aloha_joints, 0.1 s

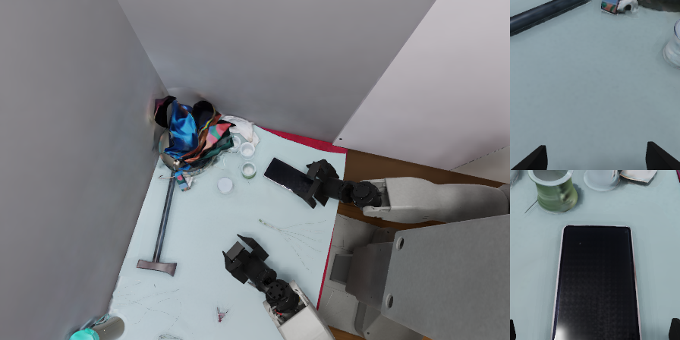R joints 38 -8 11 128 -19 -34 -31, 352 -199 76, 76 -16 -63, -21 -98 0, 89. L joints -7 26 -30 -114 27 37 -14, 493 54 92, 74 -36 -57, -43 -90 1, 59. Camera 428 52 966, 8 -25 -96, -95 -30 0
[-0.121, 0.460, -0.526, -1.990, 0.469, 0.650, -0.245, 0.65, 0.666, -0.142, 0.192, 2.232, -0.323, -0.595, -0.544, 0.99]

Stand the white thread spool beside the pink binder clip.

[-0.045, 0.462, -0.592, -1.960, 0.485, 0.684, -0.240, 0.73, 0.661, -0.140, 0.189, 2.234, -0.328, -0.598, -0.542, 1.00]
